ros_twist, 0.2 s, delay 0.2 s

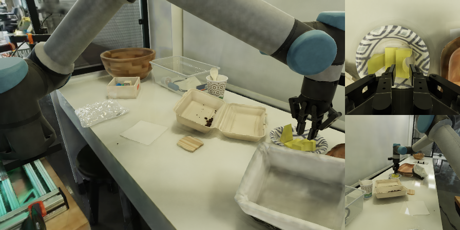R 584 -520 73, 0 0 -100, -24 -97 0, 25. Camera -61 -685 417, 59 67 -45, 74 -68 -3

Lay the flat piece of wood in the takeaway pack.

twist: {linear: {x: -0.001, y: 0.001, z: 0.006}, angular: {x: -0.02, y: -0.01, z: 0.00}}
gripper: {position: 0.077}
